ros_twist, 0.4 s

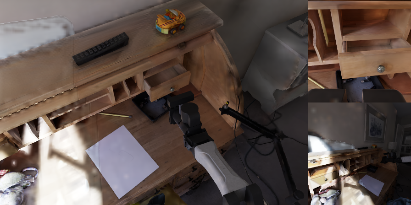R 591 -117 216, 95 -15 -28, -15 -99 1, 0. Camera 166 216 1025, 49 -29 -82, -51 -86 0

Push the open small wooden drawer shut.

twist: {linear: {x: 0.033, y: -0.008, z: -0.005}, angular: {x: -0.01, y: -0.05, z: -0.03}}
gripper: {position: 0.000}
